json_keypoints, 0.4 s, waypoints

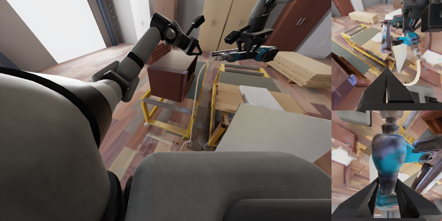R 551 -311 523, 2 -20 -98, 99 17 -1, 38. L 614 -115 520, 15 -87 -47, -99 -17 1, 0. Base. Camera 60 60 667, 69 2 -72, 0 -100 -2
{"right": {"points": [548.8, -286.5, 640.3, 522.6, -315.5, 523.1, 580.2, -305.6, 522.4]}, "left": {"points": [596.5, -10.2, 576.2, 604.2, -116.5, 520.2, 623.9, -113.1, 520.0]}, "base": [0.0, 0.0, 0.000]}

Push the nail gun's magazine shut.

{"right": {"points": [548.8, -285.3, 641.5, 541.5, -310.9, 524.0, 561.2, -307.6, 523.8]}, "left": {"points": [597.6, -10.2, 575.3, 604.3, -117.0, 520.0, 624.0, -113.7, 519.7]}, "base": [0.8, -0.2, 0.001]}
